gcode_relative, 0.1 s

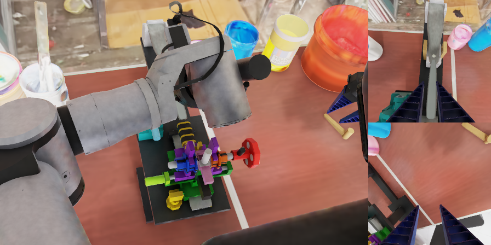R 370 -367 201, 23 29 -93, -58 -73 -37, 39. L 492 -2 239, 63 -4 -78, 3 -100 8, 24. Camera 38 198 856, 49 -26 -83, -28 -95 14

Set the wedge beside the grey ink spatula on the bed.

T1 G91 G1 X2.0 Y-20.3 Z-17.6 A-4.7 B-2.0 C0.6 S40.3
T2 G91 G1 X-1.8 Y7.6 Z10.5 A-4.5 B4.8 C4.1 S23.6
